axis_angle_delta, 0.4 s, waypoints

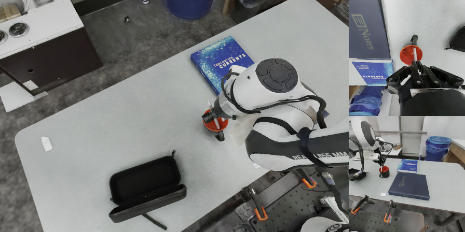R 483 62 125, 24 2 -97, -3 100 2, 10. Camera 314 316 768, 33 -20 -92, -52 -85 0

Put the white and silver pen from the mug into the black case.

position: -0.8 9.5 0.4; rotation: -0.16 0.45 0.88 27.2; gripper: 0.0
